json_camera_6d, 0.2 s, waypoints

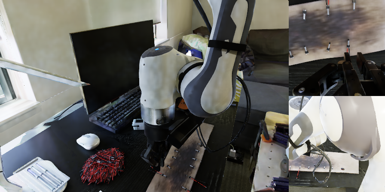R 43 206 600, 5 90 44, -60 37 -71, 17. Camera 497, -5 -90 -44
{"arm": {"position": [0.043, 0.206, 0.600], "rotation": [0.797, 0.230, -0.558, -0.602, 0.374, -0.705], "gripper": 0.017}}

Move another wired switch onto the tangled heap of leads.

{"arm": {"position": [0.056, 0.216, 0.601], "rotation": [0.800, 0.229, -0.554, -0.598, 0.375, -0.709], "gripper": 0.029}}
